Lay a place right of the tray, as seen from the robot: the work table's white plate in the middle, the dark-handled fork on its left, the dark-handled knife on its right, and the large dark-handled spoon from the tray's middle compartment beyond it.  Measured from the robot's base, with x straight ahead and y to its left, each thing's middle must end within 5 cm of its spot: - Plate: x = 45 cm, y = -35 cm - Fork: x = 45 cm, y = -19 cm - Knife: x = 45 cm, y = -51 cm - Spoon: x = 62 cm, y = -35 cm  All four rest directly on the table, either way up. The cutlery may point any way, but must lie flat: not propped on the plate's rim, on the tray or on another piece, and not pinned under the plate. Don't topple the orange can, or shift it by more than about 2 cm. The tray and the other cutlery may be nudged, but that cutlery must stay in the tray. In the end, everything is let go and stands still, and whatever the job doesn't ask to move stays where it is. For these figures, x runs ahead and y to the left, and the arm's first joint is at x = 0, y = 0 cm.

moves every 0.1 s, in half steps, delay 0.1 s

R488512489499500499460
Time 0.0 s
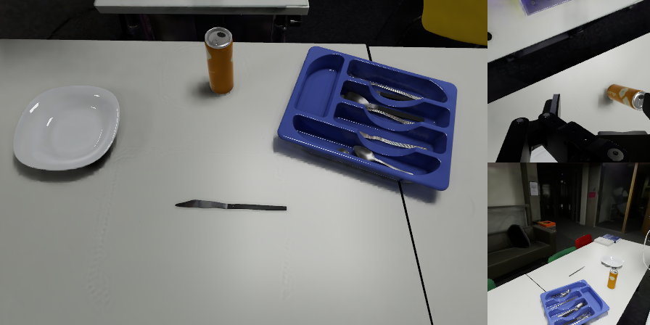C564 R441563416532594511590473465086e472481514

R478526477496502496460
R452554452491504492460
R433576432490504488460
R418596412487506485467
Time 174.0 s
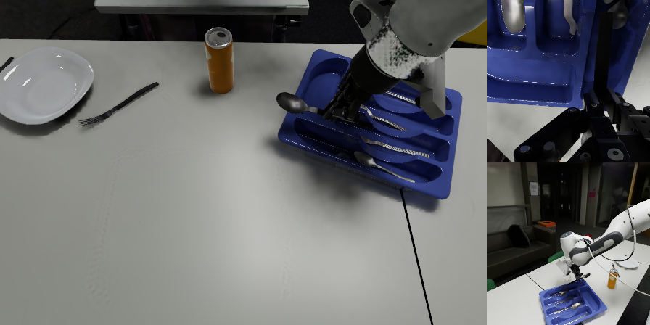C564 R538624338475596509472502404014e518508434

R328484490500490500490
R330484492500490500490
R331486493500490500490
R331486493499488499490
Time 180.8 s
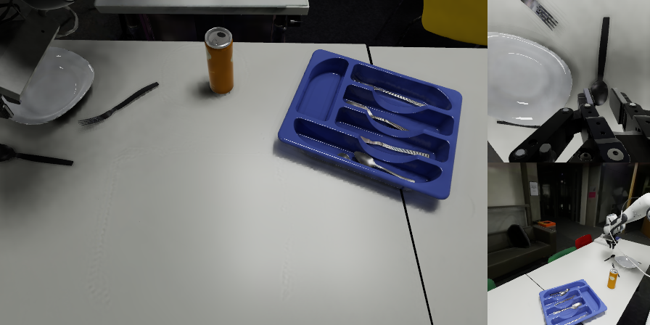C564 R399614332475597506486502401024e471502421

R497502497
R497502497
R497502497
R497502497
R497502497
R497502497
R497502497
R497502497
R497502497
R497502497
R497502497
R498502496
R498502496
R498500496
R498500496
R498500496
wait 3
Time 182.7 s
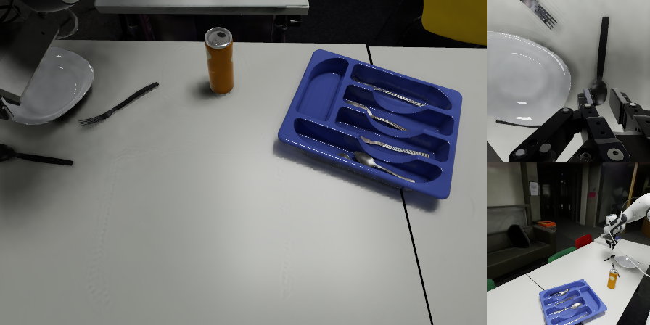C564 R399614331475597506486502401024e471502421

hold
hold
hold
hold
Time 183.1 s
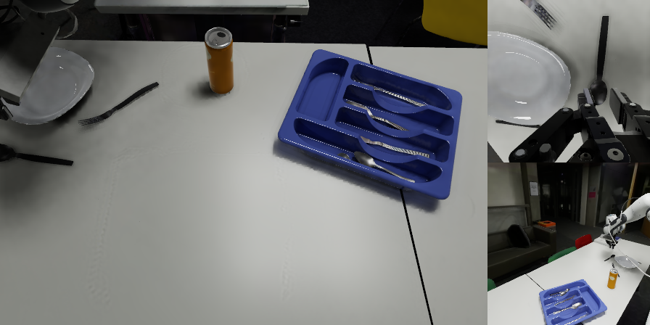C564 R398614331475597506486502401024e471502421

done
